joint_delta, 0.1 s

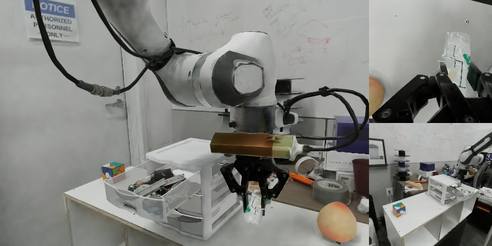R joints -16 42 2 -90 -3 133 -29, 681 -185 84, 0 -2 -100, -26 97 -2, 32. Camera 219 -393 357, 75 63 -18, 64 -77 -5

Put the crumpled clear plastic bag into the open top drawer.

R493379503431511440519468
